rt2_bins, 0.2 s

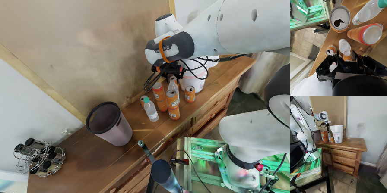R 316 -303 218, 0 0 -100, 97 -22 1, 57. Camera 229 228 725, 34 -60 -73, -94 -21 -27

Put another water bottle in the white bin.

0 128 128 128 128 128 128 90
